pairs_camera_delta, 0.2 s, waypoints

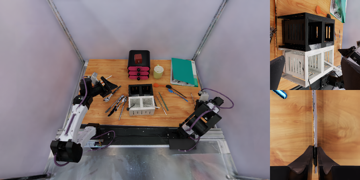R 489 151 970, 1 -8 100, 100 1 -1, 5. L -153 -9 837, 60 -38 71, 57 -43 -70, 84. Camera 943, -2 -52 -86

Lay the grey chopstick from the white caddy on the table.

R: position x=-2 y=-2 z=+8 rotation rx=+1.3 ry=+0.4 rz=-0.9 grip=-5 | L: position x=+0 y=+0 z=+0
